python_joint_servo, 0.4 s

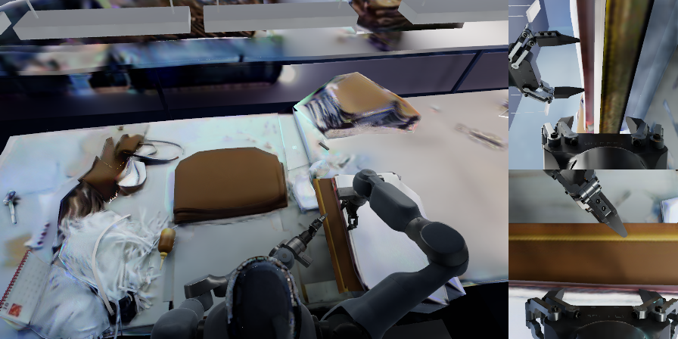R joints -118 -33 68 81 26 -10 -68, 493 -429 142, 0 0 -100, 100 1 0, 103. L joints 28 -91 42 -74 62 20 0, 517 -345 123, 68 -74 -5, 0 8 -100, 77. Camera -88 30 1252, 63 -4 -78, -4 -100 2
right.servo_j([-2.063, -0.576, 1.196, 1.409, 0.457, -0.178, -1.185])
right.gripper.move(0.103)
left.servo_j([0.481, -1.582, 0.738, -1.300, 1.083, 0.346, 0.002])
left.gripper.move(0.077)

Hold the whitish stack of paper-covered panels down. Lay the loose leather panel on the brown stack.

right.servo_j([-2.072, -0.576, 1.192, 1.399, 0.456, -0.169, -1.180])
left.servo_j([0.454, -1.612, 0.758, -1.256, 1.054, 0.354, -0.010])
